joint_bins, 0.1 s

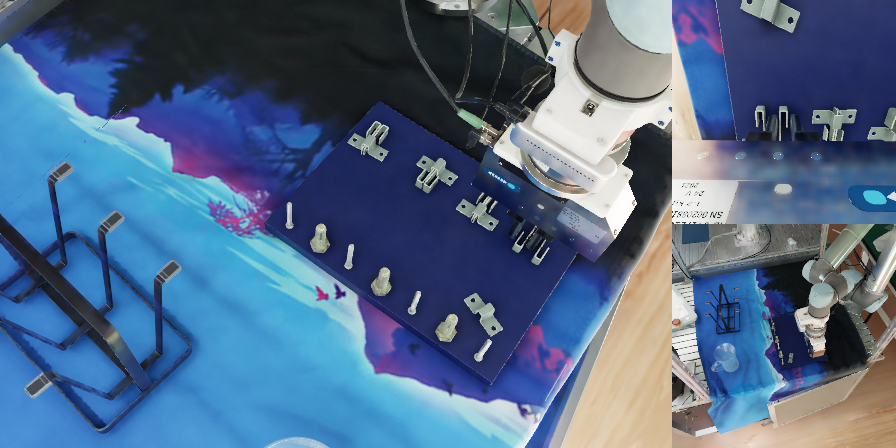R joints 35 -97 125 -118 -89 30, 254 315 36, 0 0 -100, 11 -99 0, 14. Camera 704 390 725, -39 -30 -87, -68 73 5

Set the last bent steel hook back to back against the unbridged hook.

129 128 127 129 128 129 103
